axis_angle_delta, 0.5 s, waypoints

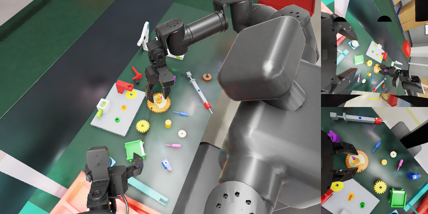R 378 -176 36, -13 11 -99, 65 76 0, 53. L 338 176 191, 41 -57 -71, -82 -57 0, 108. Camera 101 321 886, 25 -46 -85, -88 -47 0

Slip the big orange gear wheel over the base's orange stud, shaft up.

right position: -0.1 0.1 -0.7; rotation: -0.24 -0.38 0.89 0.2; gripper: 4.9
left position: 0.0 0.0 0.0
